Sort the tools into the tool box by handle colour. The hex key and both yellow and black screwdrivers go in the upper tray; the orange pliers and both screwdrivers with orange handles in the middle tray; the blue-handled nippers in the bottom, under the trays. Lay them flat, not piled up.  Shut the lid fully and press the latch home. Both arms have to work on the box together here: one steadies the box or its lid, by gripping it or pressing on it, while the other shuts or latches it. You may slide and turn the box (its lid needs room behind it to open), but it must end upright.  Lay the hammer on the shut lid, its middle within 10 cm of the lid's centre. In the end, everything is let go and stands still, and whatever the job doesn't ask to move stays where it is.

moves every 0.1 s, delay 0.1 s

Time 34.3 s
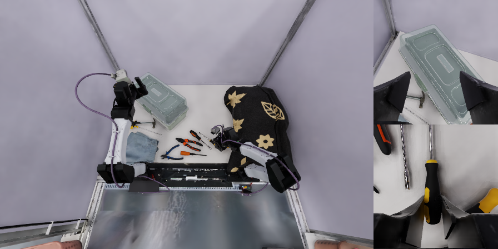C560 R547744347453578541568503573028 L427655399488524596595475518085

R496497510505501501490
R496496509504501501490
R497495508504501500490
R497495508504501500490
R497495508504500500490
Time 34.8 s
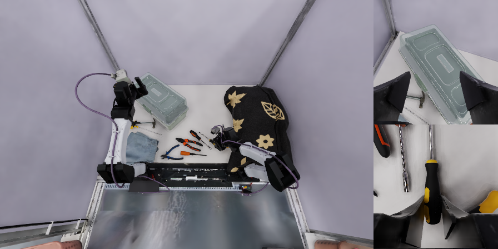C560 R547745348453578542569503573028 L427655399488524596595475518085

R497495508503500501490
R497496507503500501490
R497495506
R497495505
R498496504
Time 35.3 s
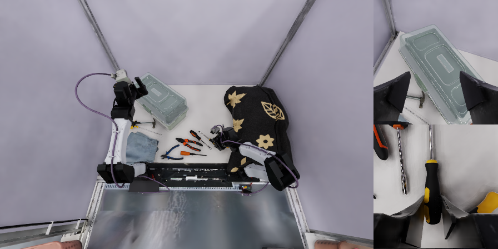C560 R546745349453577544569501572028 L427655399488524596595475518085

R498496503
R498497502
R498497502
R498497502
R499497502
R498497502
R499497502
R499498502
hold
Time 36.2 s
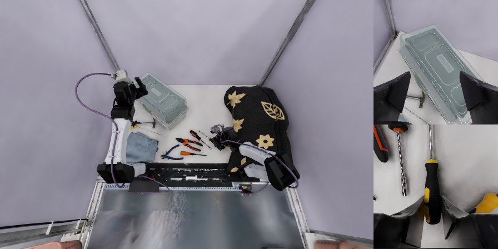C560 R546744350453576544569501572028 L427655399488524596595475518085

hold
hold
R500500500500500500514 L497507503497501501500
R500500500500500500512 L494514506495502503500
R500489500500500500512 L486530512489506505500
R500479499 L480545516483509507500
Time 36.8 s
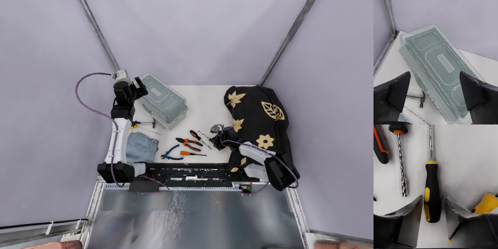C560 R546743351453576545569500572039 L426656400489525596595476518085

R498467499501498499500 L474560518479513507460
R497463498501496498500 L475568516477518506460
R485472503506488495500 L478568511480522504460
R475484509511481491500 L481565508483524502487
R464495515517476488500 L489559506488525500491
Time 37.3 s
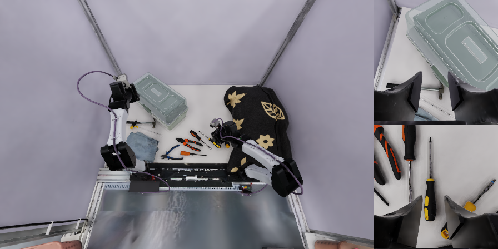C560 R540727356447569550565494576040 L413681406497549587598485512040

R460499523523475487500 L496557506491526498500
R455497531529476487500 L506553508495526496500
R452492536533477489500 L511550510498526495500
R448489538536479490510 L515540511501524495500
R447488538538481491510 L515529511504522496500
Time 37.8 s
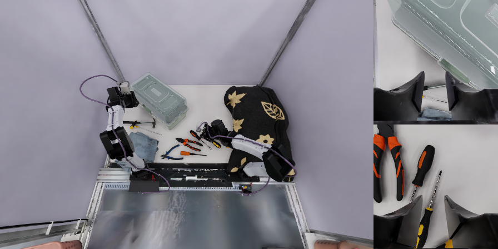C560 R523727362440564548535467588041 L409702410518559578598482490035

R446487535540483491507 L512514508505516497500
R445486533542484492500 L509506504505511498500
R446485529543487493500 L506502501504507498500
R446484527544488494500 L504502499502505498500
R449483522545491496500 L503504498501504498500
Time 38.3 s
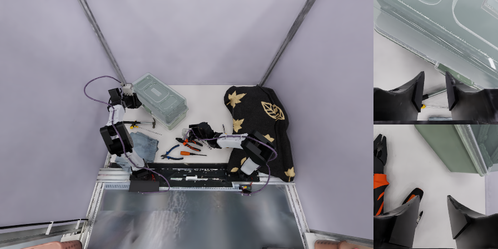C560 R501727371432549555508430571049 L412706413530556577595481477035

R451481519545494497500 L503505497500503498500
R459479514543497499500 L503505497500503498500
R465477510541499500500 L503505498
R474476507537501502500 L502502499
R481477506534503503500
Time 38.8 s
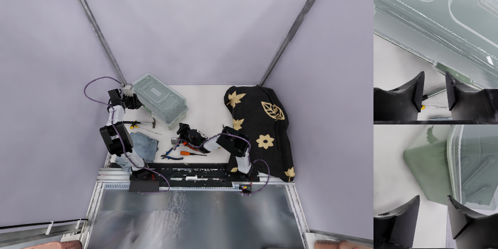C560 R481727375426525563496406533049 L413707412533555577594480474035

R488480504528504504500
R493483503523505503500
R499486502516505503500
R503488502510504502500
R505493502506504501500
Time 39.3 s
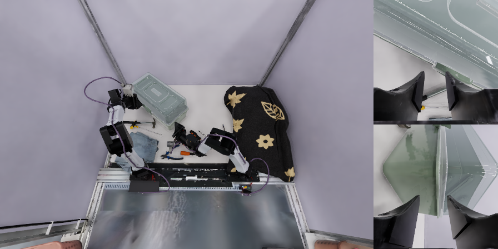C560 R475723376426504567498400505049 L413707412534555577594479473035

R506498502503503500500
R506502502501503500500
R505504501
R505505501
R504506501
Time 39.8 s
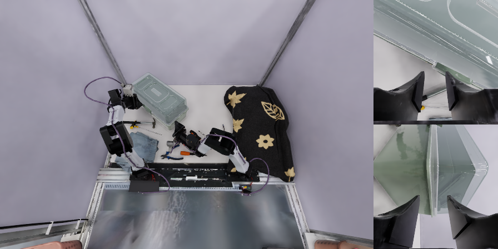C560 R475720376427500568501400500049 L413707412534555577594479473035

R503506500
R502505499
R501504499
R501504498
R501504498
R501504499
R501503498
R501503498
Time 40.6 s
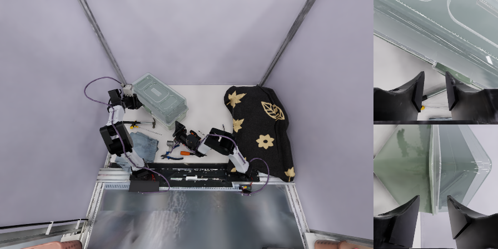C560 R476721377428500569500400501049 L413707412534555577594479473035

R500502499
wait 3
R495498503 L503500504
R491497506 L506501508
R487496509 L510500511
R483494512 L511498514
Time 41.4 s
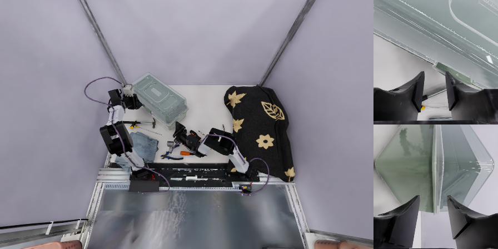C560 R476722376428501569499400501049 L413708412533556576594479474035

R482493513 L511494513
R482494514 L507490511
R487497511 L502487510503499501500
R491499508 L501486509504499502500
R495500505499500498460 L501486509504499501500
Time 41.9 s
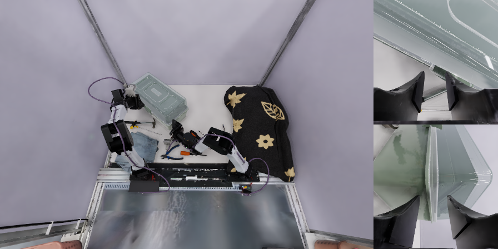C560 R471720379428500569501400500049 L415710413534557575594478474035

R496499505499500499460 L502486509504499501500
R496498505500500499461 L502487508504500501500
R498498503499500499483 L501489506503500501500
R498498502499499499483 L500493503
R498498502499499499483 L500497500
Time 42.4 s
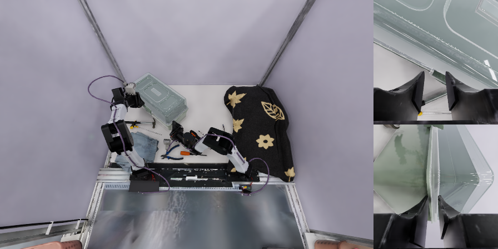C560 R471720379428500570500400500017 L416707416533555577595480474035

R498498502
R498498502
R498498502
R498498502
R498498502
R498498502
R498499502
R498498501
R499499501
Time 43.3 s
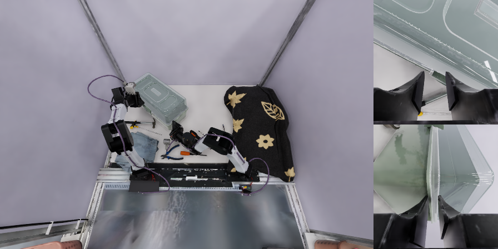C560 R470720379428501570500400501017 L415707416532555577595480474035

hold
hold
hold
hold
hold
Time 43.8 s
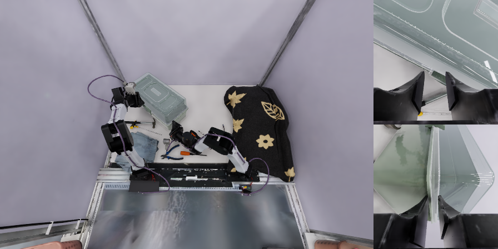C560 R470720380428502569499400502017 L415707416532555577595480474035

R500499499501501501490 L503500503
R499499497501502501490 L507500507
R499499495501505501490 L512500515500501500500
R498499492501507501490 L517499523
R493499491501512501490 L519498529500503499500
R487499489501515501490 L521499533501504498500
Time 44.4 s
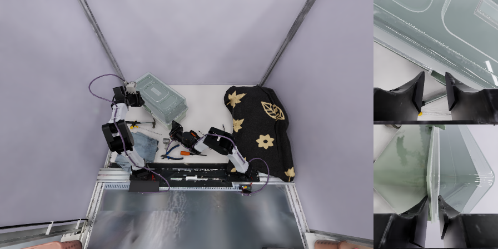C560 R470720380430503571498400502017 L417707417530557576595482476035

R481498486502517501490 L522500533502504497500
R478498485503518502490 L522501531501503497500
R479499485503517502490 L526502530501503497500
R481498485504517502490 L530503530501503497500
R482499486503517502490 L536503528501503496500
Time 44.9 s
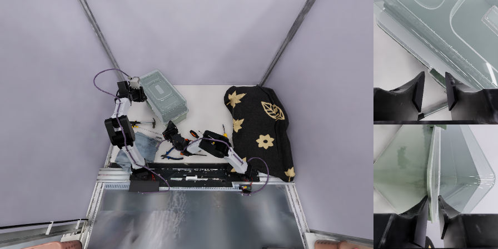C560 R465720380447505585498400504018 L420706427530557577595483475035

R482498485503516502490 L539503527501504496500
R484498487503515501490 L542503527501504496500
R486498488503514501490 L545503527501504495500
R487498490503514501490 L548504526501505495500
R487498492504513501490 L553504526501506494500
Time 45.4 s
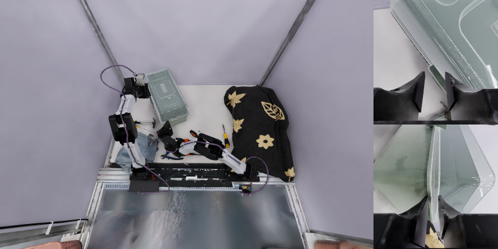C560 R461720381466504594498400504018 L426706434527558577596485478034

R490498495503513501490 L561503526501507494500
R493498498503513501490 L568503525502509493500
R495498500503513500490 L574502523502510492500
R496498502503513500490 L577502520502511491500
R496498502502511500490 L571502516501510491500
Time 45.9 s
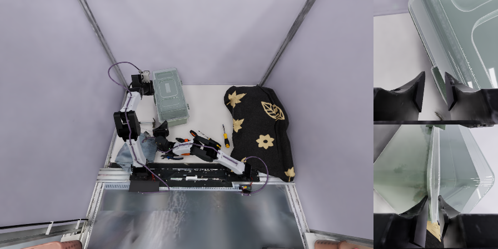C560 R458720382483503599499400503018 L434706441522558578597488481033

R496498500502509500490 L562503512500509491500
R495498495502505499490 L545504505499508492500
R493499492 L530506501499507493500
R492498490 L517506500499507493500
R492498490 L509507500499507493500
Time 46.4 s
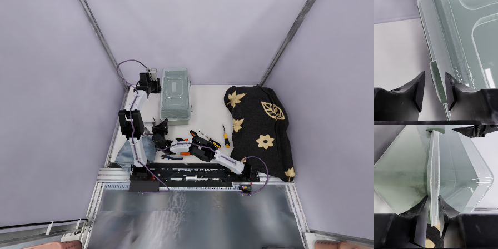C560 R459720385494502600500400502017 L444705444526557578597486478033

R492498490 L503507500499507493500
R492498490 L496507501499507494500
R493498490 L497507501499506495500
R494498490 L498508502499504497500
R494498491 L500509502499504498500
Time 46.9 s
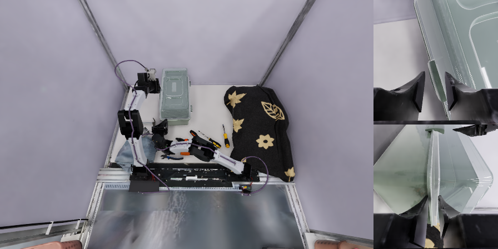C560 R459720385495501600499400501017 L444705444531555577595482474033

R495498491 L500509503499503499500
R495498492 L500509503499503499500
R496498494 L500509503499503499500
R497499497 L500508503
L501506502
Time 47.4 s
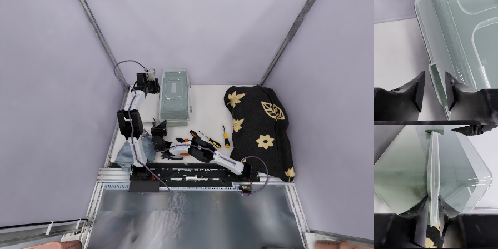C560 R457720382494501600499400500018 L443706444533555577595481473033

R500499503 L502502501
R501498504 L502499501
R501499504 L502498500
R501499504 L502498500
R501499504 L502498500
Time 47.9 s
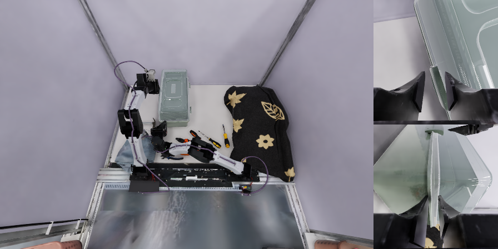C560 R457720381493501600499400500018 L443707444534556576594481472034

R501499503 L502498500
R501499503 L502498500
R501499503 L502498500
R501499503 L502498500
R501499503 L502498500
R501499503 L502498500
R500499503 L502498500
R500499503 L502499500
R500499503 L502498500
R500499502 L502498500
R500499502 L502499500
L502499500
L503502494
L505506488
L505514485
L506521482
L506525484
L507528487
L507536487
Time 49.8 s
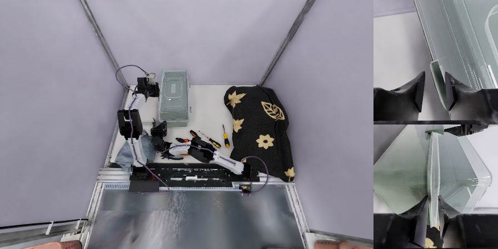C560 R457720381493501600499400500017 L443712442533554577594482472033

L507547486496500499500
L503552485493500499500
L500557483490500499500
L493556480487500499500
L487556479485499500500
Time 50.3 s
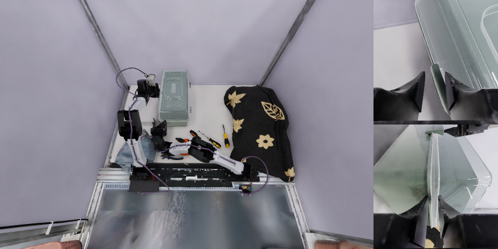C560 R457720382493501600499400501017 L443712444535544583594484469033

L481555478484498500500
L475554478483498501500
L470552478483497502500
L466549479483496503500
L461547481483495504500
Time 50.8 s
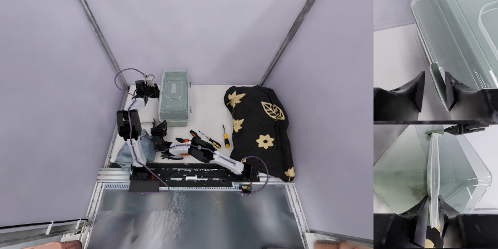C560 R457720382493501600499400501017 L443712443540542581591481464034

L458544482483494504500
L456541484484493505500
L459531487487494504500
L471508493492495504500
L481489497495496504500
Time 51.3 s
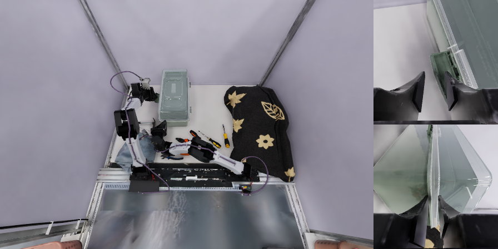C560 R457720382493501600499400501017 L434719439539552576592478468034

R501499500500501500514 L487476499497496504500
L490470498496496504500
R501499500500501500518 L490472496495496501500
R505500500500503502507 L492475494495496499500
R509501492500501503500 L496484491491495489500
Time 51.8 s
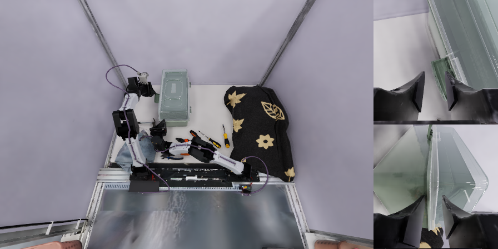C560 R455720382489501599496400500033 L432708442539551576592478468034

R511502484500499503500 L499492489488494479500
R513497480500498506500 L501497488484492467500
R511493479500498511500 L502502490482491460500
R509484484500500518506 L500508491480490456500
R510477490499502524506 L501511493480490454500
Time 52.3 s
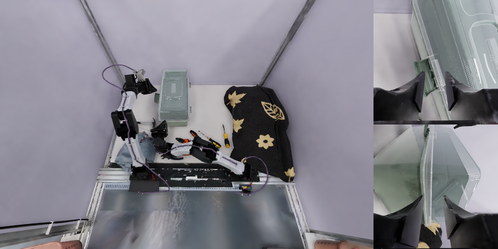C560 R457716378486501599498400500036 L437701439552546572582449473034

R512473496499503528508 L503514494480491453500
R514472498498504530500 L505514494481492452500
R513486498498504522500 L503512496482492454500
R511502498498504514500 L501509498484492457500
R509517499497504506500 L499507500487492461495
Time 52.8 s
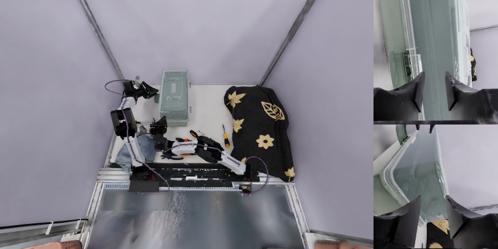C560 R458700376485495599526404499044 L442704436568528568543410494034

R508525499497504502500 L496507501489491465495
R508525499497504501500 L492513501492492475500
R508525499497504500500 L489518502494493483500
R508523499498504499500 L486524503497493491500
R506518500499503499500 L484531503498493495500
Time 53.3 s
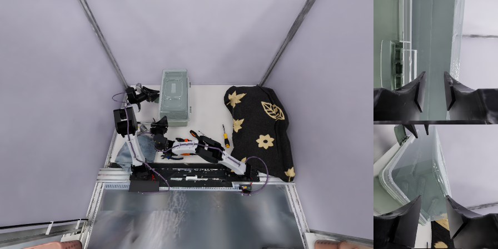C560 R459701376487496599531405500044 L445706436574511567509401506030

R503514500 L484529502498493497500
R500511500 L484524502497493499500
R499510500 L484518502497493500500
R498509500 L485518502496492500500
R499505500 L485518502496492500500
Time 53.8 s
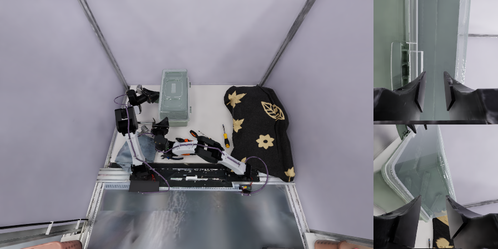C560 R461704376489497599531405500044 L445709436574507567506400504029

L485518502496492500500
R499497500 L486517502496493500500
R499497500 L489517502495494500500
R499497500 L493512503496496500500
R499498500 L499504503
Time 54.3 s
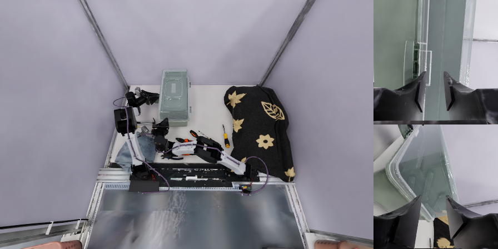C560 R461706376489497599531405500044 L441713436571509570505400508029

R499498500 L502498501
R500498500 L503496500
R500498500 L502496500
R500498500 L502495500
R500498500 L501495500
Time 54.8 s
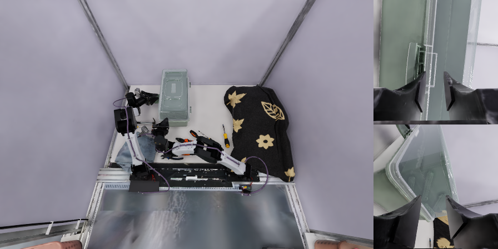C560 R461706376489497599530405500044 L440715436569511571505401510029

L501495500
L501495500
L501495500
L501495500
L501495500
L501495500
L501495500
L501495500
L501495500
L501495500
L507496501
L512496503
L518497504
L520498505501501500500
L513497505501500500495
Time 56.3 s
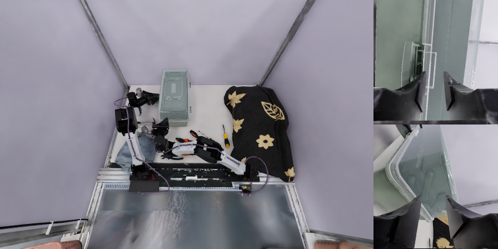C560 R461705376489497599530405500044 L443715436571510570506401509029

L508497505501499500495
L508497504501499500490
L508498503500500500493
L508498502500500500495
L508497502
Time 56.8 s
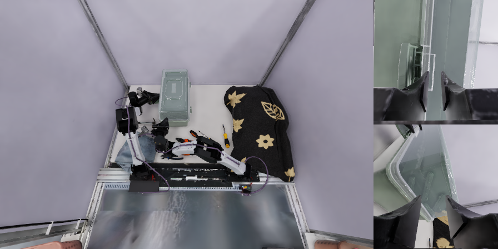C560 R461705376489497599530405500044 L444714437570510571506401509019

L508498501500500500480
L508498501500500500480
L507498501500500500488
L504498500500500499495
L503497500500500499495
